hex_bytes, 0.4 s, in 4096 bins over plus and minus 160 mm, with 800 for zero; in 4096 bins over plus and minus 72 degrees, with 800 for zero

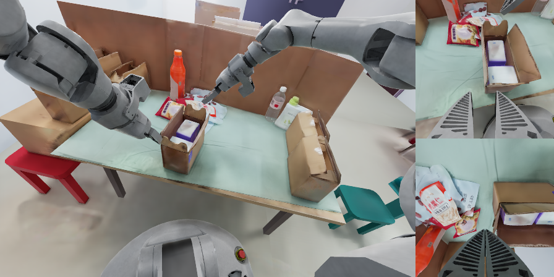R 35 391 645, -55 82 16, -29 0 -96, 0. L -138 398 398, 17 87 47, 94 0 -35, 50. Base. Head -15 45. Camera 603, 8 69 72, 99 -12 0

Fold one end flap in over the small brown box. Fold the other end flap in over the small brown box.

8E97D59077F7810804FFF7E39178598157EF7CF94B800800800800800
